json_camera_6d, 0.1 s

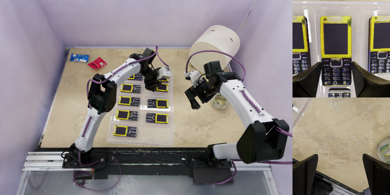R 265 20 820, -22 23 95, 77 -55 32, 82. L 50 -71 959, 58 43 69, -6 87 -49, 55. Camera 859, 1 -48 -88
{"right": {"position": [0.265, 0.020, 0.820], "rotation": [-0.599, -0.799, 0.057, 0.770, -0.554, 0.317], "gripper": 0.082}, "left": {"position": [0.050, -0.071, 0.959], "rotation": [0.809, -0.243, -0.535, -0.063, 0.869, -0.490], "gripper": 0.055}}

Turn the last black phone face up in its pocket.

{"right": {"position": [0.265, 0.020, 0.820], "rotation": [-0.600, -0.798, 0.058, 0.769, -0.555, 0.318], "gripper": 0.082}, "left": {"position": [0.052, -0.068, 0.958], "rotation": [0.803, -0.245, -0.544, -0.073, 0.865, -0.497], "gripper": 0.041}}
